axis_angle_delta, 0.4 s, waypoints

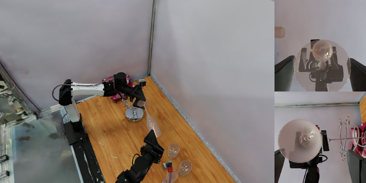R 335 -136 369, 87 49 -7, -7 -2 -100, 85. L 400 59 386, 56 -83 -2, 1 -2 100, 69. Camera 88 -442 1174, 31 57 -76, 88 -47 0

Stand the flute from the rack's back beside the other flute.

right position: 3.1 2.7 1.8; rotation: 0.22 -0.83 -0.51 3.0; gripper: 8.6
left position: 0.0 0.0 0.0; rotation: 0.44 0.49 0.76 0.1; gripper: 2.9
